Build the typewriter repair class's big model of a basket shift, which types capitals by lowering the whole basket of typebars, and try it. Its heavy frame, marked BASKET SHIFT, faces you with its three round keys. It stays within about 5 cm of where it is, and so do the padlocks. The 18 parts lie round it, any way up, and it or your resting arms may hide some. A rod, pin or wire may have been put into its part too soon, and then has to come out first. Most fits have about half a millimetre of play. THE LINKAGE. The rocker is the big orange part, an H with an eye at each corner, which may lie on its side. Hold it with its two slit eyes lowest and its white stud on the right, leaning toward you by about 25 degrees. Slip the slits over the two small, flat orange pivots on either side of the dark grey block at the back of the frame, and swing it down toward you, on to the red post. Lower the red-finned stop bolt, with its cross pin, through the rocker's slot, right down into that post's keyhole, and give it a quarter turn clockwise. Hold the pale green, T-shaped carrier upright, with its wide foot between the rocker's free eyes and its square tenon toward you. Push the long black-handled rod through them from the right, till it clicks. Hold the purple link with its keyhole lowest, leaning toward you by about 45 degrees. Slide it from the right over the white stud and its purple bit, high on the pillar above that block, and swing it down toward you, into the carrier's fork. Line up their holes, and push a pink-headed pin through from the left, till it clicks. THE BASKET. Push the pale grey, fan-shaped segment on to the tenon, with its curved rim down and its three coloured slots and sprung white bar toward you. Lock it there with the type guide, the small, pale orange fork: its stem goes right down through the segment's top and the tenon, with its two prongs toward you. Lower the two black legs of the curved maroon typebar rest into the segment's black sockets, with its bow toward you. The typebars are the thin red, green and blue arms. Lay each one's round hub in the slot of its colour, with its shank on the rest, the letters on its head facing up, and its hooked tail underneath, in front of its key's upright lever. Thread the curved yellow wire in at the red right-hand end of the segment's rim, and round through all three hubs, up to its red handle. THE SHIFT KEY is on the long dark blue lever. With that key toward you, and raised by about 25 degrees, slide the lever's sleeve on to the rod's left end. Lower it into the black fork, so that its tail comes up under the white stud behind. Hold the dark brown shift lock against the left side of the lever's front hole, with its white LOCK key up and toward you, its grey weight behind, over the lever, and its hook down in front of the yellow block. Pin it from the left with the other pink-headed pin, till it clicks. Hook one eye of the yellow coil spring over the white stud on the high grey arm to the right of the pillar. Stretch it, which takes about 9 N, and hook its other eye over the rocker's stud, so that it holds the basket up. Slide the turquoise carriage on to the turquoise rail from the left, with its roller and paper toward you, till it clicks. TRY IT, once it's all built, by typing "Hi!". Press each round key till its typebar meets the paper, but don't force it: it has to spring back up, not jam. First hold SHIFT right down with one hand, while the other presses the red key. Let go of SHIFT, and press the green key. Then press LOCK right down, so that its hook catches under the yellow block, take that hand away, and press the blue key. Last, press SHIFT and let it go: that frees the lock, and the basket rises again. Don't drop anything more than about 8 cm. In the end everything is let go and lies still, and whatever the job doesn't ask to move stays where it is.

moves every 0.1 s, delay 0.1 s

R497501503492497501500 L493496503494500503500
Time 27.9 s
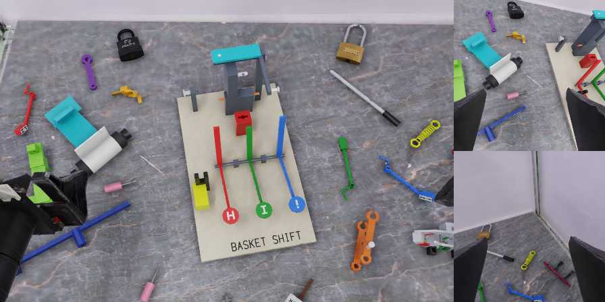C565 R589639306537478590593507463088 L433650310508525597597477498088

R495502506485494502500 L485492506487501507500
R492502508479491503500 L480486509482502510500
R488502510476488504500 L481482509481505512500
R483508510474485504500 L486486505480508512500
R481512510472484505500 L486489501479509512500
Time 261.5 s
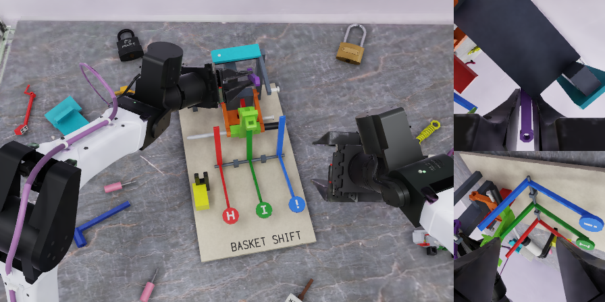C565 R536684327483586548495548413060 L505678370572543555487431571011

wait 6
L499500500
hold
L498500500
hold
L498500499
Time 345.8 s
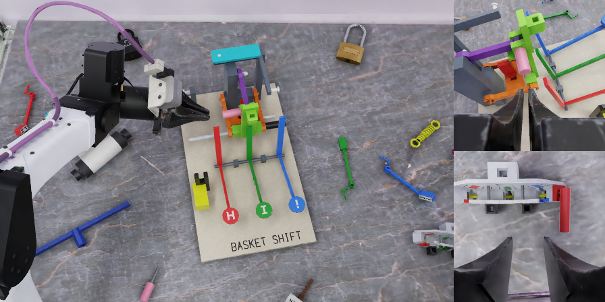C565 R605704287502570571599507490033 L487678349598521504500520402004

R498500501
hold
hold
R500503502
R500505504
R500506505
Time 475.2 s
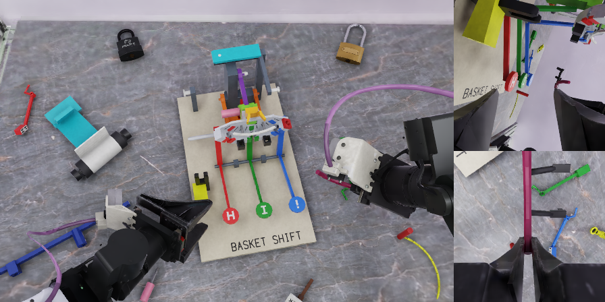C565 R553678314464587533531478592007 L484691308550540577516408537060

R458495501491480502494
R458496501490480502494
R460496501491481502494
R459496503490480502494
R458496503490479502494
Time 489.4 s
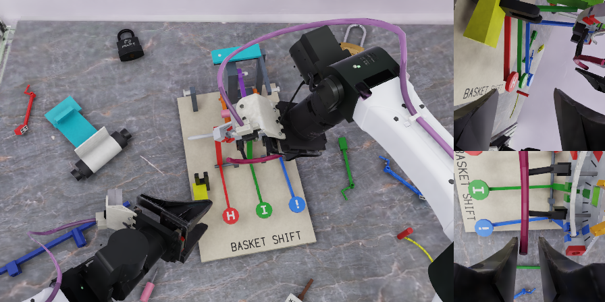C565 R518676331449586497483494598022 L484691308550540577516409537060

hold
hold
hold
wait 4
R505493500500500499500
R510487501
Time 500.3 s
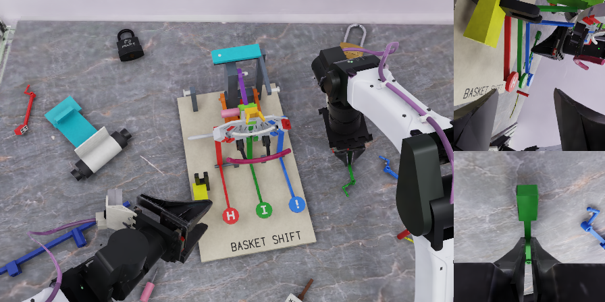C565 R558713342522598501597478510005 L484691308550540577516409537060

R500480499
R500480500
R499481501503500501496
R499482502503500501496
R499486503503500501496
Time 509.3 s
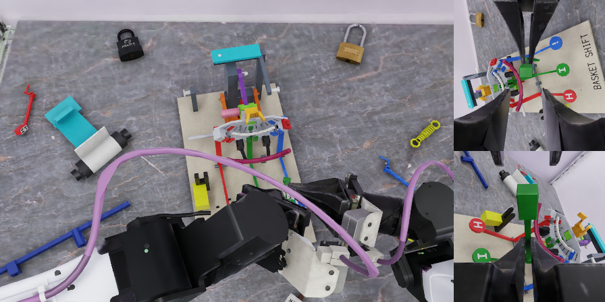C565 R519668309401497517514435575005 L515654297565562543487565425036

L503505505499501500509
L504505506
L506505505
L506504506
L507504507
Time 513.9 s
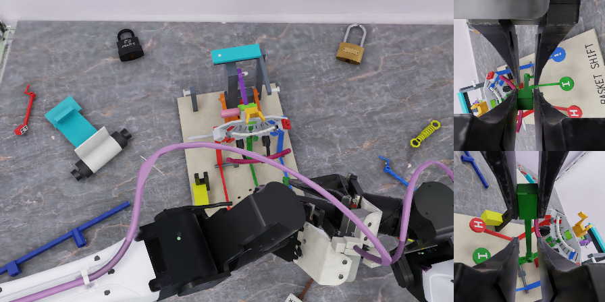C565 R519668309401498517514435575019 L521661301566562542486565426015

R513499498 L494494463507491499490
R522500503498502500505 L489487470510486497490
R531500514497505500500 L485486478511483497490
R528500527492506500517 L482488502512481498490
R517499533488503500514 L480488526513479498490
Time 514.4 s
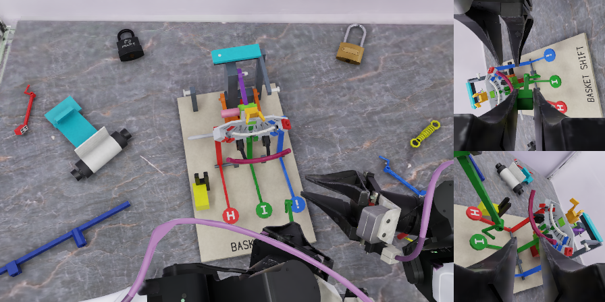C565 R529668313402498522518437575028 L521659287562555555492575434014

R508496540486502501510 L480487539513479497490
R504497529489502501500 L484488533509484497490
R506500529487503501514 L488490531508488498490
R507500533485504501514 L491492530506491499490
R510498545484506501510 L491493532506492500490
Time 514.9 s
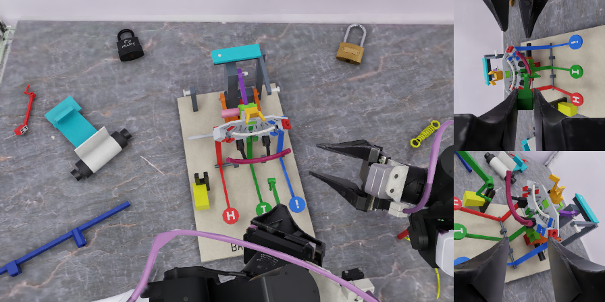C565 R531667325403501525520446582050 L517655296554546570505581442015

R511498550483507500510 L492496530505493500490
R511501548482508500509 L494500526505495501490
R511502547481508500506 L497503522504496502490
R511503547481508501500 L497507519503497503490
R512504548480508501500 L498509518502498503490
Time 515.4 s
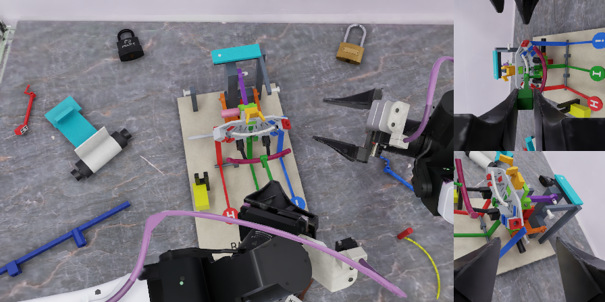C565 R534665344405505531527460588059 L515654304551542575510583446015

R512504548480508501500 L497511516
R509504533485506500500 L498513517500499502490
R506505517489505500500 L499515517
R503506504493503500500 L500517518498500502490
R502504502496502500500 L499518518497501502490
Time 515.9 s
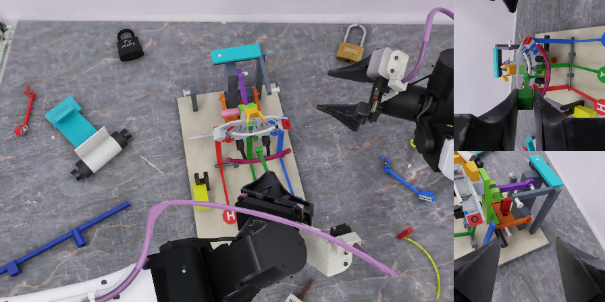C565 R537666356407510536532474591059 L514657309549542576511584446015

R502501502 L500518517496501502490
R502500502 L500518516496502501490
R501499502 L501520513496502501490
R501499502 L501522510496502501490
R501498502 L502518507497501501490
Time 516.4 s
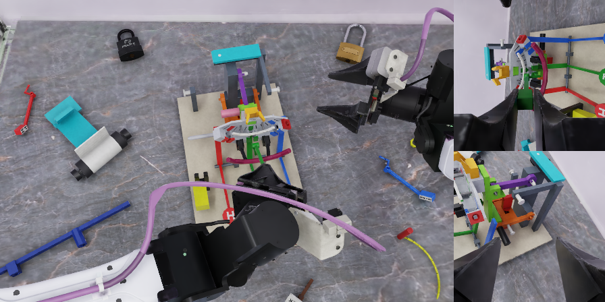C565 R537667356408511537533476591059 L513663313549546574511581443015

R501498502 L502515508499501501490
R500498502 L501512509
L500512510
L499510512502500502490
L499509513503500502490
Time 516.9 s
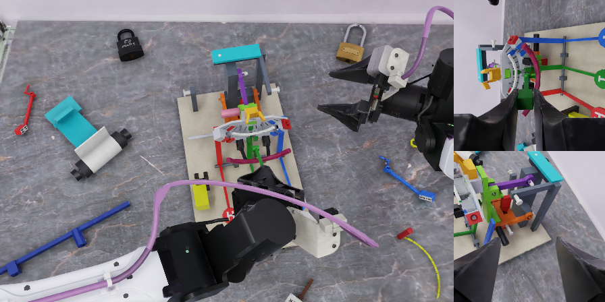C565 R538666356408511537534476591059 L513666315550546574511581442015

L499507513502500502490
L499506513
L500504511
L500503509
L500503506
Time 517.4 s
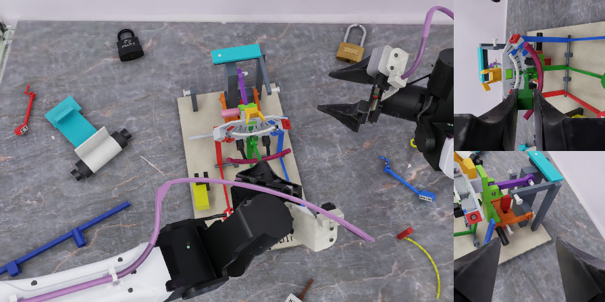C565 R538666356408511537534476591059 L513667317549545575511582444015

L500503506
L500504506
L500503506
L500503505
L500501503
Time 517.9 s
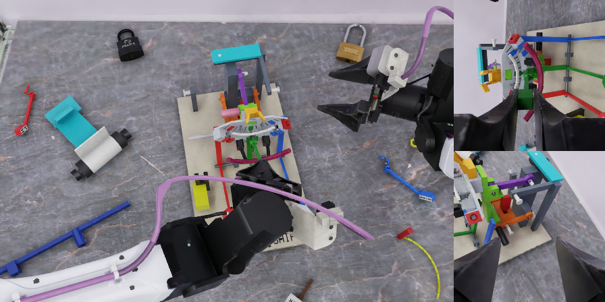C565 R538666356408511537534476591059 L512669318549546575510582443015

L501499501
L501498500
L501497500
L501497500
L501498500
L501498501
L501498500
L501498501
L501498501
L501498500
L501498500
L501498500
hold
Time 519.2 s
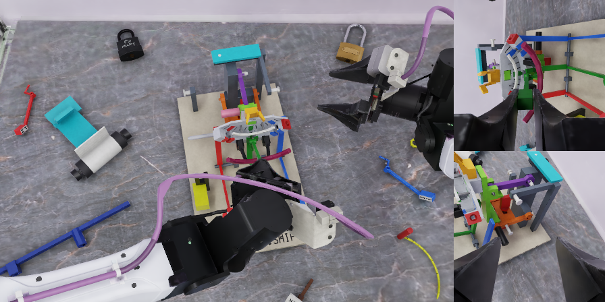C565 R538666356408511537534475591059 L513669318549546574510582443015

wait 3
L500500501
L500500502
L500500503
L499500503
L499500504
L499499504
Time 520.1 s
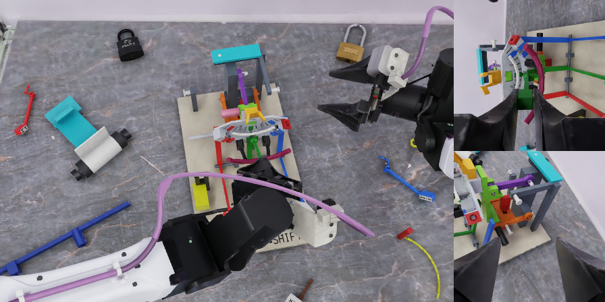C565 R538666356408511537534475591059 L513668319549546574510582443015

L500500502501501500490
L501501500
L500501499503501501490
L499503499503501501490
L499504499503501501490
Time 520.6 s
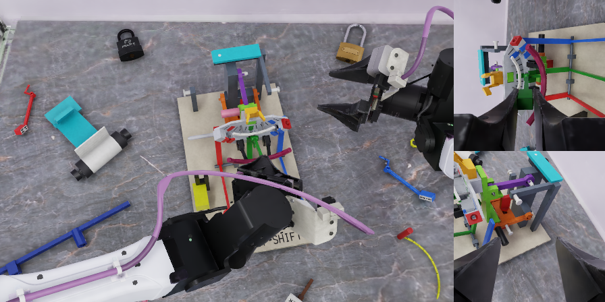C565 R538666356408511537534475591059 L513668320550544575510582444015

L498506499503501502490
L498507499503500502490
L497507499504500502490
L497507499504500502490
L496507499504500502490
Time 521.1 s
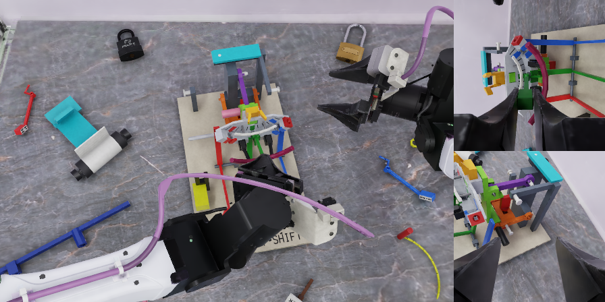C565 R538666356408511537534475591059 L513668320550543576510584446015

L497507500504500502490
L497507500505500502490
L497508501505500502490
L496508501505500502490
L496508502505499502490
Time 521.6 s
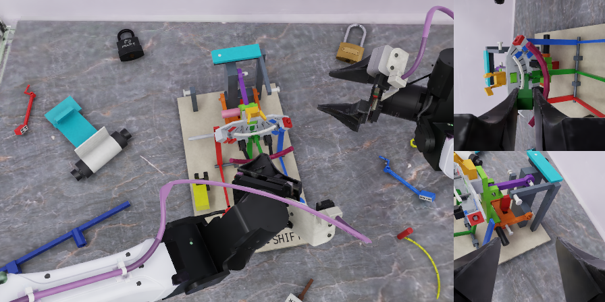C565 R538666356408511537534475591059 L513669321549540577510586450015

L495508504506499502490
L495508503505499502490
L495507501503499502490
L496505499
L496505499
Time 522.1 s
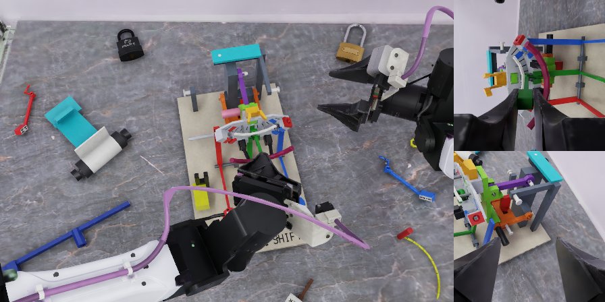C565 R538666356408511537534475591059 L513670322549537579509588453015

L496504499
L496505499
L496504499
L496504499
L497503500
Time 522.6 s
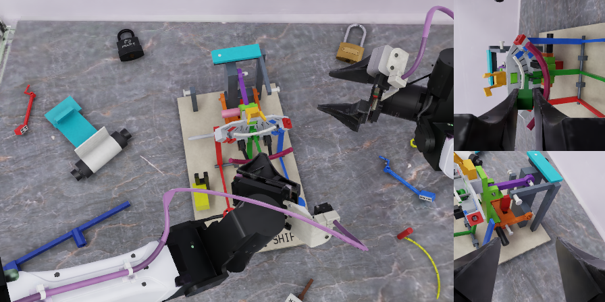C565 R538666356408511537534475591059 L513670322549537579509588454015

L497502500
L497502500
L498502499
L498502499
L498501499
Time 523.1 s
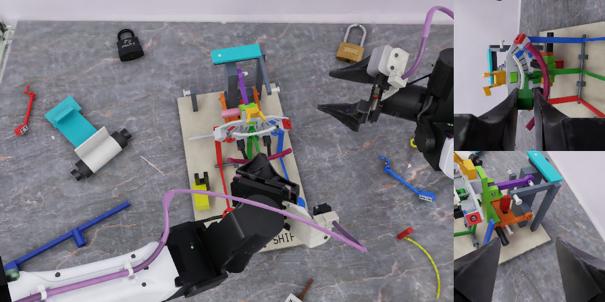C565 R538666356408511537534475591059 L512671322548537580509588454015

L498501500
L498501499
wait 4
L500499498500501500490
L502498496
L503500496
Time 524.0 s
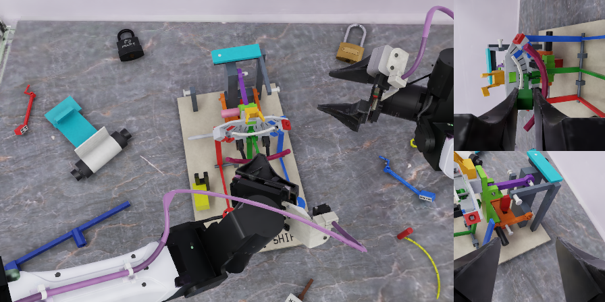C565 R538666356408511537534475591059 L512671322548537579508588454015

L503501496
L502501498
L501502500
L501502501
L501503501499501499490
L502503500
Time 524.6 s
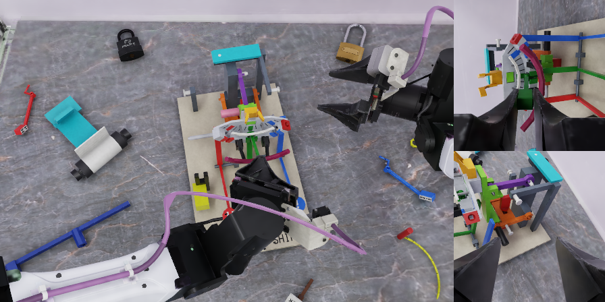C565 R538666356408511537534475591059 L512672321548537579508588454015

L502504499
L503505499
L503506499
L503507499
L502507499498502499490
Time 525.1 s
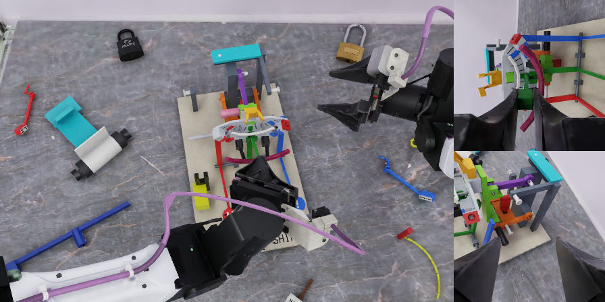C565 R538666356408511537534475591059 L512672321548537579508588454015

L502508499498502499490
L502509500498502499490
L502508500498502500490
L502508500498502500490
L502508500497502500490
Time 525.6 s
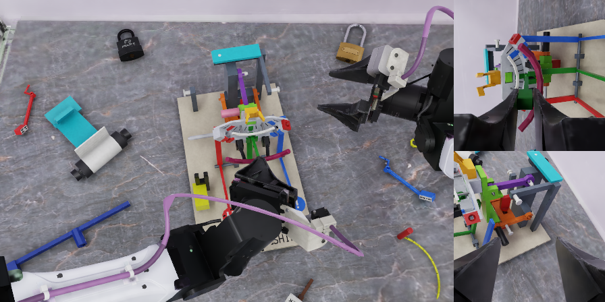C565 R538666356408511537534475591059 L512673321549537579508588454015

L502508500497502500490
L502508500498502500490
L502508500
L502507500
L502506499
L503503500
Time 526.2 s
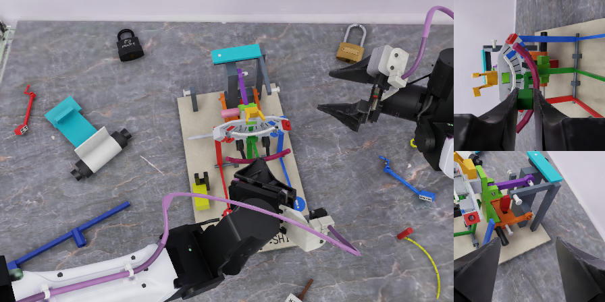C565 R538666356408511537534475591059 L512674321550538578508588453015

L502503500
L502502500
hold
hold
L501500500499500500516
L501500500499500500516
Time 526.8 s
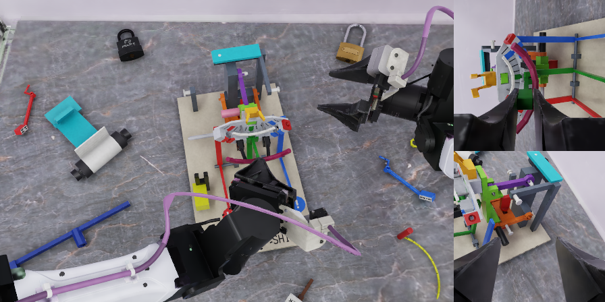C565 R538666356408511537534475591059 L512674321550538578508588453015

L501500499499500500515
L501496500
L502493501
L502492501
L502492501
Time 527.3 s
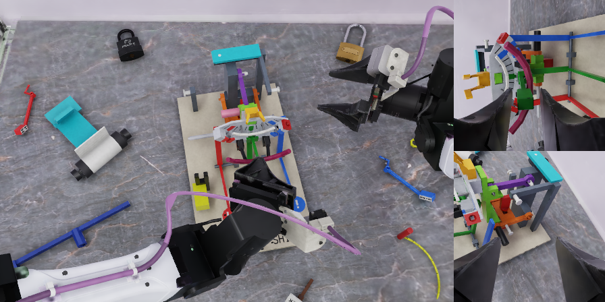C565 R538666356408511537534475591059 L512676321549540577506587451029

L502493501
L502493501
L502493501
L501493501
L501495500
L500496500
L500497500
L500497500
L500497500
L500497500
L500497500
L500497500
L500497500
L500498500
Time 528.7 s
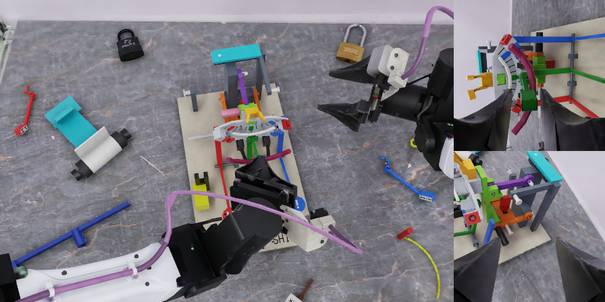C565 R538666356408511537534475591059 L512675321550539577507587451029

hold
hold
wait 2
L498497494
L495494487
L488491480
